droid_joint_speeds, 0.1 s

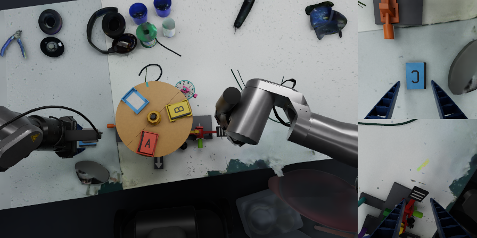R joints -54 -63 64 -108 -67 76 34, 319 -206 97, 0 2 -100, -90 -43 -1, 47. L joints -55 64 -77 -88 -94 -50 -32, 346 255 33, 0 -20 -98, -100 4 -1, 57. Camera 241 -57 859, 17 -2 -99, -11 -99 0

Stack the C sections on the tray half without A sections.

[0.00, 0.00, 0.00, 0.00, 0.00, 0.00, 0.00, 0.55, -0.03, -0.07, -0.07, -0.02, -0.22, -0.01, -0.28, 0.44]
